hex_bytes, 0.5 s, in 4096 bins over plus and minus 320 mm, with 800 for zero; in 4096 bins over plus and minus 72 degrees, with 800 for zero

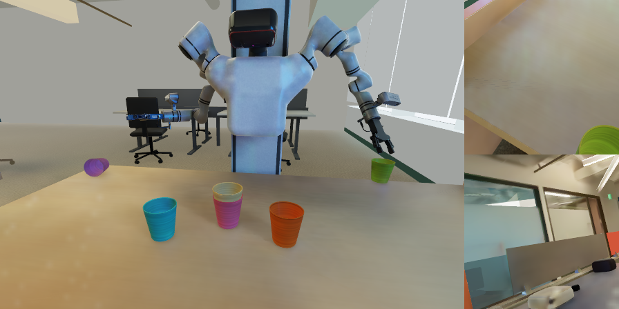R -443 111 971, -86 -2 -51, -50 17 85, 63. L 609 223 848, 12 78 -61, -93 -14 -35, 63. Camera 341, 0 28 96, 100 0 0

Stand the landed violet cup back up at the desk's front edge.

8008008008008008000117047BD7388027FC7FD005
